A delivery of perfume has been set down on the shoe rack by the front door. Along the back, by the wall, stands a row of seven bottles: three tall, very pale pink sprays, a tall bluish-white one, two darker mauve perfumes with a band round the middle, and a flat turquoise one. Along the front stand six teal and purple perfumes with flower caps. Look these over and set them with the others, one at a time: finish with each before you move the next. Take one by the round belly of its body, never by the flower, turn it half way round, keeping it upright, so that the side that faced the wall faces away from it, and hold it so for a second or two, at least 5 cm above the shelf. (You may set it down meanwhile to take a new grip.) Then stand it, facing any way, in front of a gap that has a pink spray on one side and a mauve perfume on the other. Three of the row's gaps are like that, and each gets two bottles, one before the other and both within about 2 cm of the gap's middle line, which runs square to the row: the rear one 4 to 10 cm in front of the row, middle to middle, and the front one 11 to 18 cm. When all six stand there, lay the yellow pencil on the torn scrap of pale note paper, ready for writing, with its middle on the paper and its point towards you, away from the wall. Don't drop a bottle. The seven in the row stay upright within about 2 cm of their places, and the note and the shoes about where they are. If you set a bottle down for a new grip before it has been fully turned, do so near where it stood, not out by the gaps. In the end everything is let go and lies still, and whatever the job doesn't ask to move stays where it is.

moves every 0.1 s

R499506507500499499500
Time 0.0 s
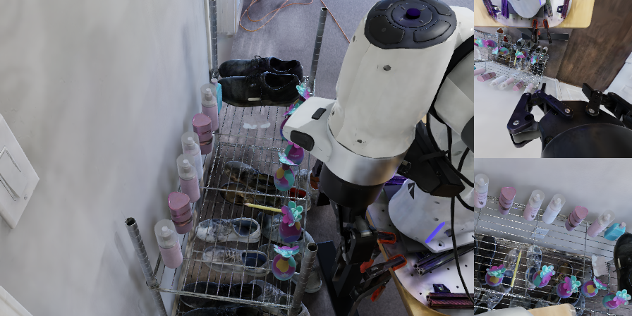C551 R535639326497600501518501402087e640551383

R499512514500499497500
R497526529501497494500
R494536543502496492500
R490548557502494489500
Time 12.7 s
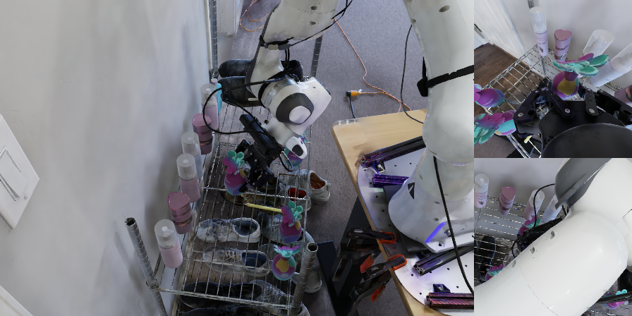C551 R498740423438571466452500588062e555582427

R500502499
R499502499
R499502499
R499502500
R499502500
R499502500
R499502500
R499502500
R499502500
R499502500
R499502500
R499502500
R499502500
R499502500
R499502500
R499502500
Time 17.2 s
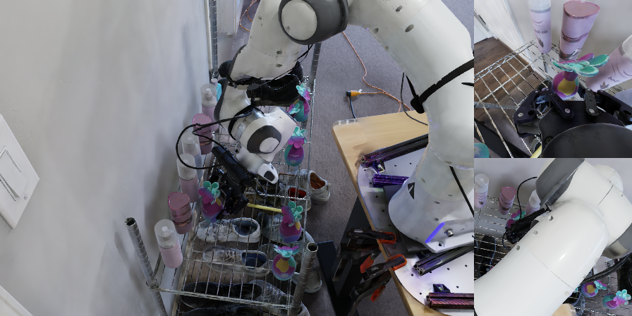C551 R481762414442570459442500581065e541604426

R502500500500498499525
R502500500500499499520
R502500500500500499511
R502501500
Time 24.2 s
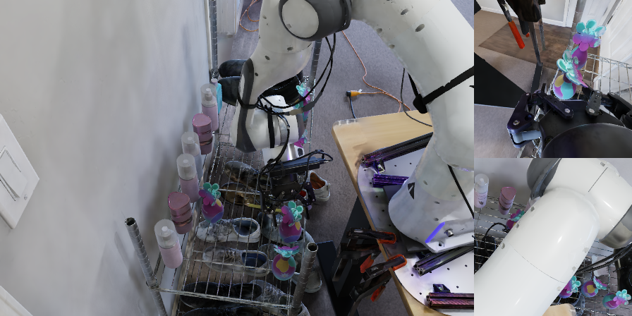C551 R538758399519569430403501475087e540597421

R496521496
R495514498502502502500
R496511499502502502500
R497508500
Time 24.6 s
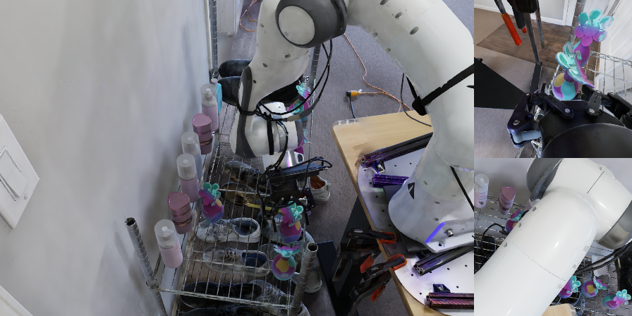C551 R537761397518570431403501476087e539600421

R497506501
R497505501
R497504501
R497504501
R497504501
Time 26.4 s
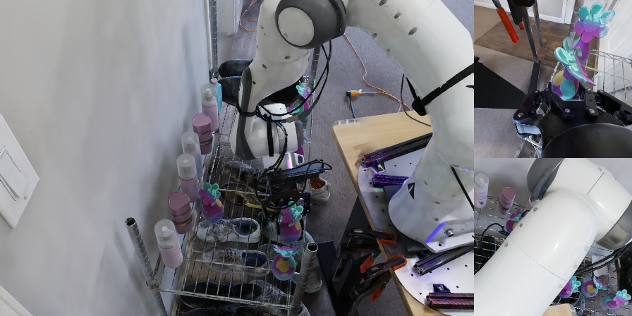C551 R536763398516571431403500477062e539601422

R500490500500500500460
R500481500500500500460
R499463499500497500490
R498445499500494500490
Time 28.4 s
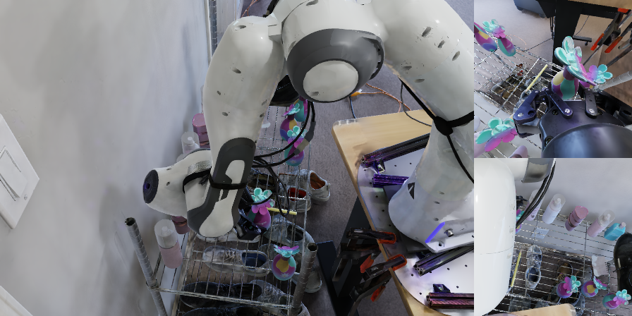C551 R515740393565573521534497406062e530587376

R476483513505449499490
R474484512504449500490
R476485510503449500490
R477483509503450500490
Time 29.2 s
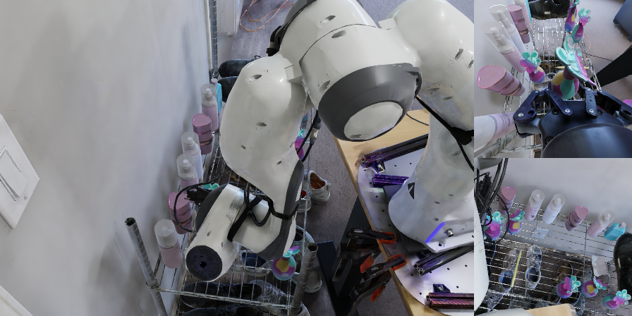C551 R499741394512572569599498486062e534585357

R482482503502462501490
R484482502502469503490
R487482502502477503490
R489482502502483504490
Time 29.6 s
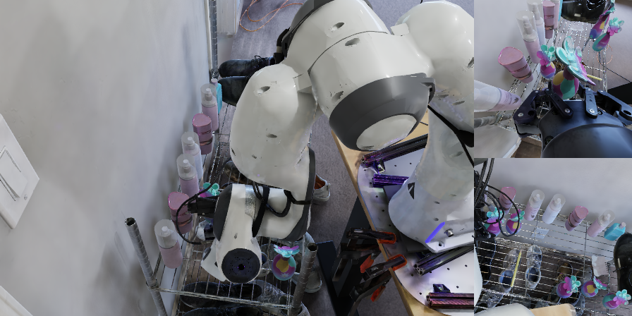C551 R496741394491572569599496517062e536584353

R491482502501490504490
R492482502501494505490
R492482502501496505490
R493482502501497505490
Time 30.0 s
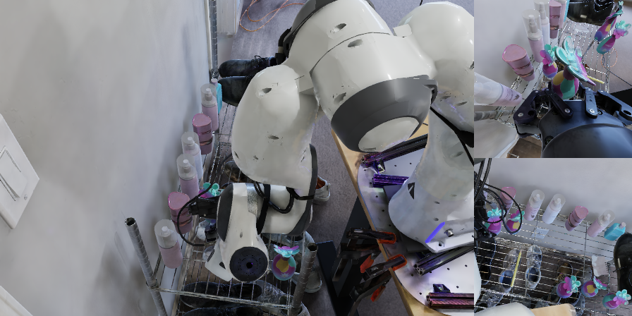C551 R495741394487572568597496522062e537583352

R493482502501498505490
R495484501501499504490
R497488500
R499494500
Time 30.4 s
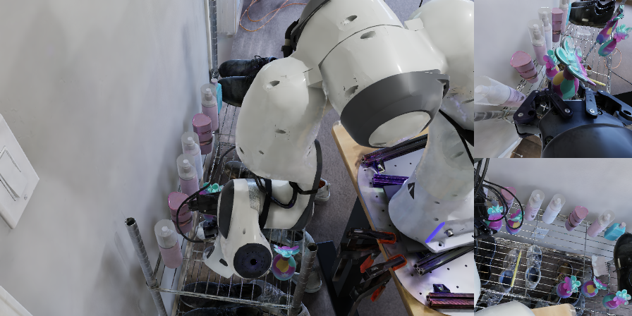C551 R494737394484571568597500524062e539580352

R500498501
R500501502
R499502502
R499502501
R499502501
R499502501
R499502501
R499502501
R499502501
R499502501
R499502501
R499502500
R498502500
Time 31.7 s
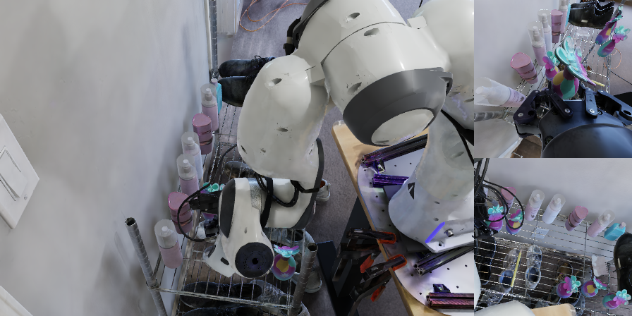C551 R494736394484571569597500523062e539580352

R498502499
R498502499
hold
hold
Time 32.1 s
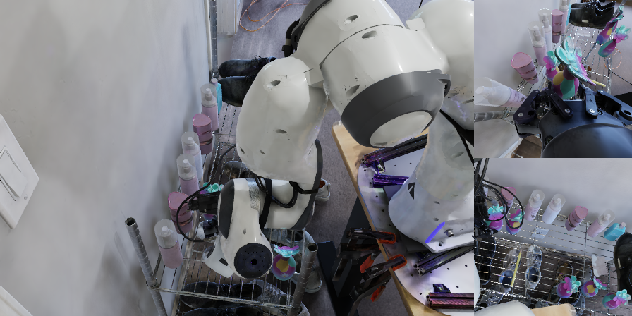C551 R494737394483571569597500524062e539580352

hold
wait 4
R493502499500495500490
R486504497500491500490
R473511494500481500490
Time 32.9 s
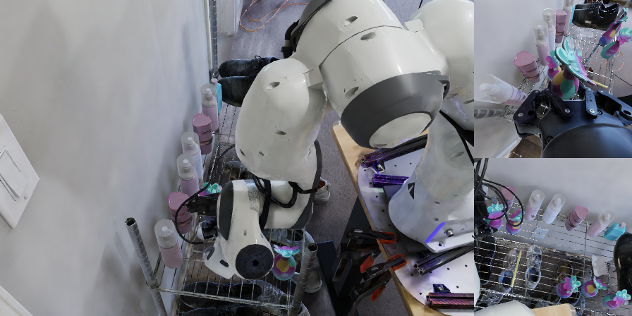C551 R491737394480570568596499529062e538581351

R463517492499474500490
R462526491499474500490
R466533492498476499490
R476544494498482499490
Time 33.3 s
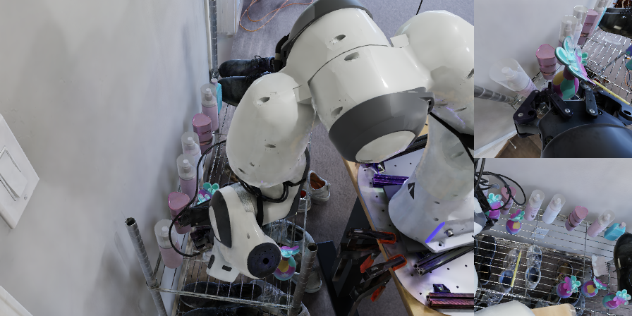C551 R480742392462569561585500552062e535587350

R485552495498488499490
R493551497498493498490
R497548497498496498490
R498539497498498498490
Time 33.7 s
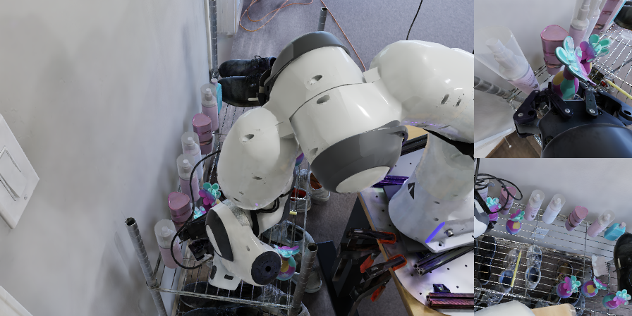C551 R478755391458569559581499558062e531598348

R498530497498499498490
R498522498497499499490
R500516499
R501512500
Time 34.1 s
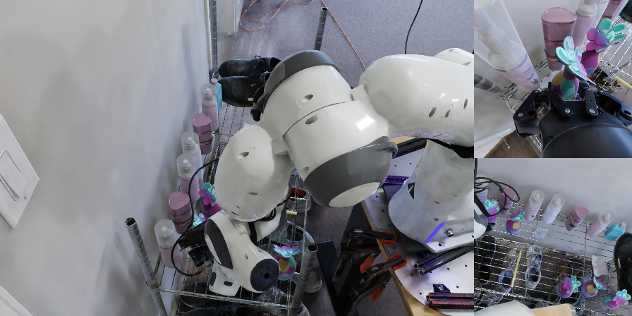C551 R477760390458569559581500559062e530605347

R502510500
R502508500
R503506500
R503505500
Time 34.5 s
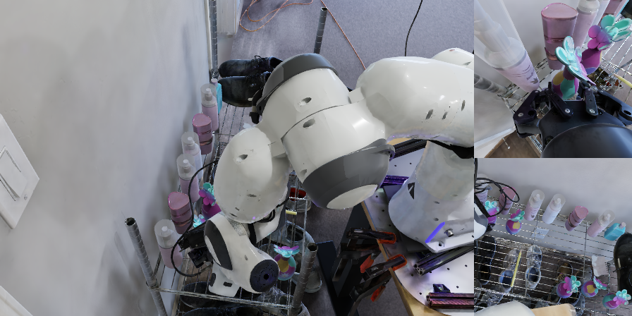C551 R477762390457569559581500559062e529606347

R503504500
R503504500498499498525
R503504500498500498525
R503503500499500498525
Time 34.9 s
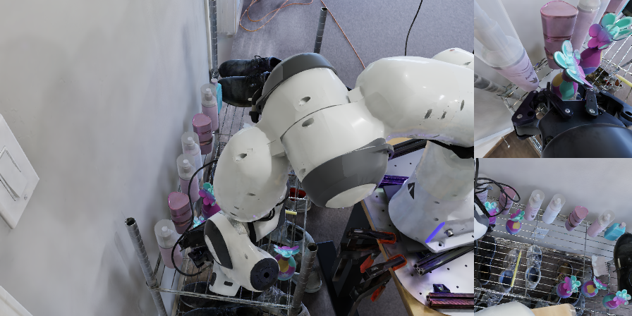C551 R477762391458570558581500559072e529606348

R502502499499500499520
R502502499499500499511
R502501499
hold
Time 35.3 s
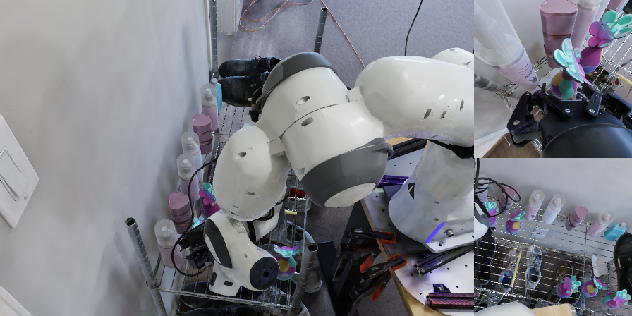C551 R478763390458571557581500559087e529605348

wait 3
R503492498
R505485494
R511469487
R517453481
R524439478501502500500
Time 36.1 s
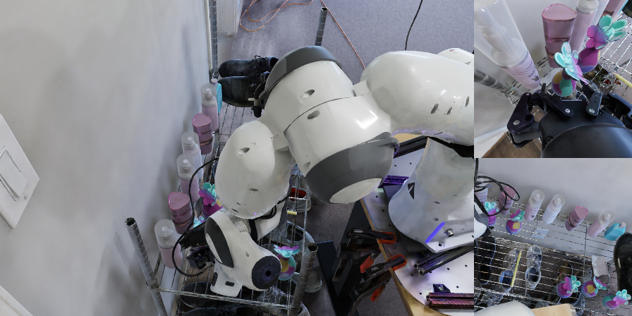C551 R479758387458572556581501559087e531601347

R530431478501504500500
R540426489502509499500
R548424501503513499500
R553432521504518499500
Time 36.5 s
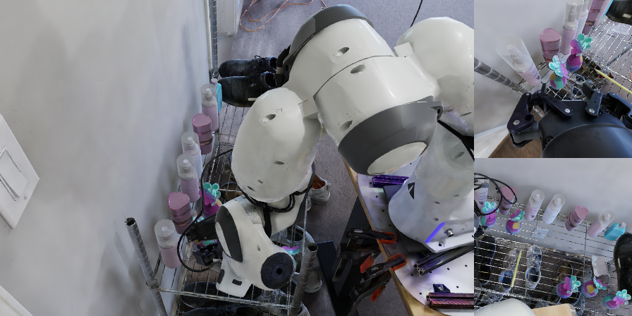C551 R487742383463573558586503552087e538585347

R556440535505521498500
R558457554505523498500
R558470566504525498500
R559483575503525497500
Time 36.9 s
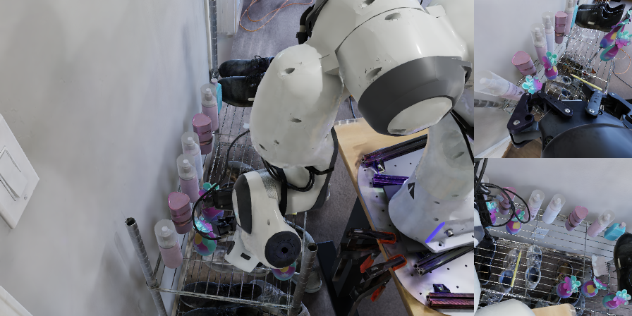C551 R501733398477571566595501532087e543575353

R558490578502526498500
R558496575501526499500
R558499571500525500500
R557502569500524500500
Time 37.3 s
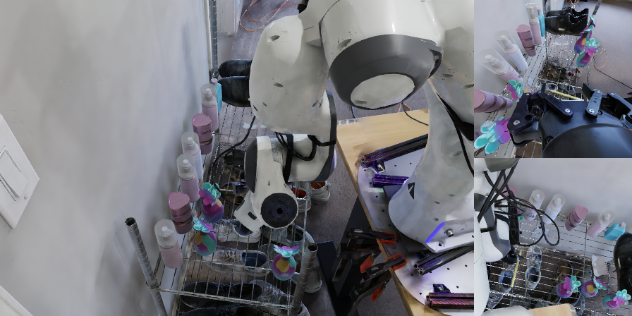C551 R517732422496571571600499507087e540574363

R555505569500523501500
R551506565500522501500
R547507562500521500500
R538507552500517500500
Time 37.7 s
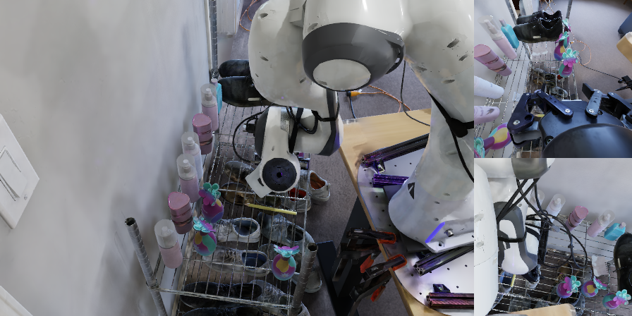C551 R533733442512571569599499484087e537577374

R529507544501514501500
R519506532501510501500
R512505523501507501500
R505503513501504501500
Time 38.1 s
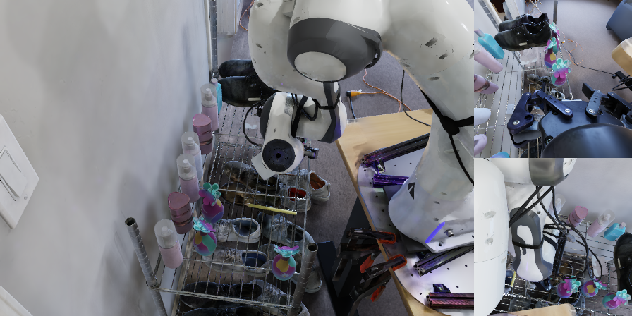C551 R540734452520571567596499473087e535579381

R501502507
R499501503
R499500502
R499500502
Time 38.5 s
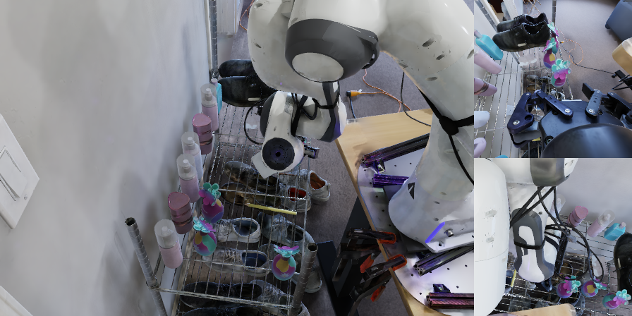C551 R540735453520571567596499472087e534580382

R499499502
R499499502
R499499502
hold
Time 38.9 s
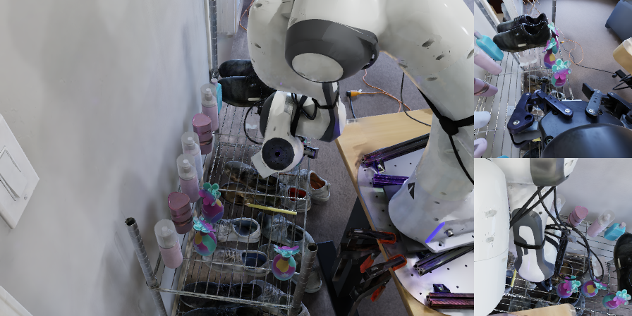C551 R540735453520571567596500471087e534580382

hold
hold
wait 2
R501508505
R503516510
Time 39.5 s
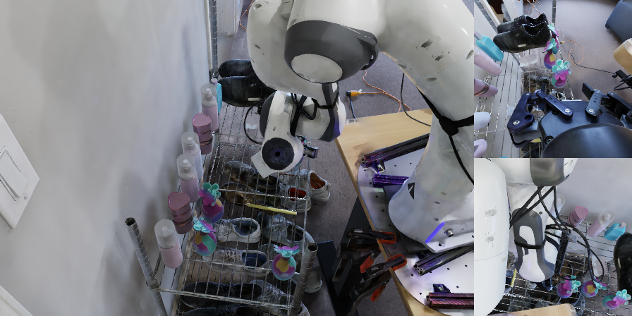C551 R540735454520571568596500472087e534582382

R506534520
R509550529
R511559532
R511564530
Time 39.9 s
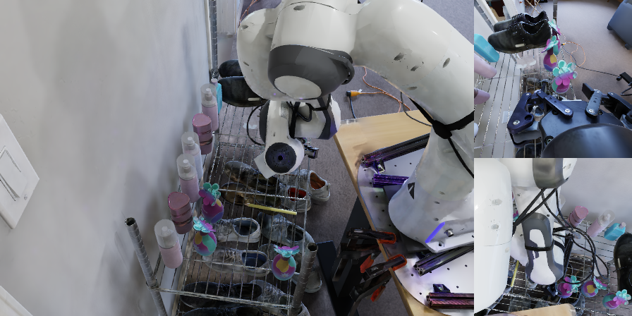C551 R543745462520569570596500472087e529592386

R508557523
R504549517
R500536510
R498527505
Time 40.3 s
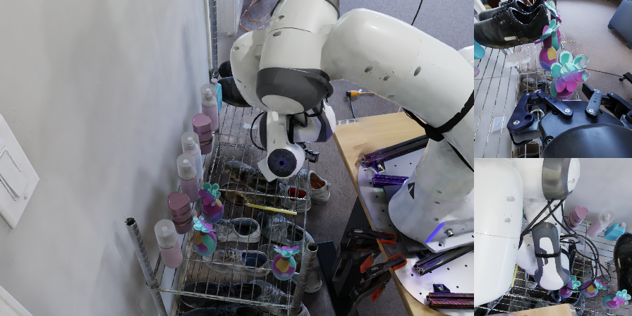C551 R545757469521569570596499472087e525605392

R497518501
R498514500
R499510498
R499508497
